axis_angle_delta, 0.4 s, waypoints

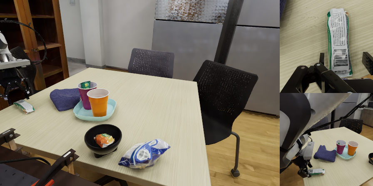R 456 403 32, -12 -38 -92, -96 29 1, 69. Camera -2 -345 421, 86 28 -43, 33 -94 5

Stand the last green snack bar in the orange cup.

position: 0.5 0.1 -1.4; rotation: 0.75 -0.22 0.63 1.3; gripper: 6.8
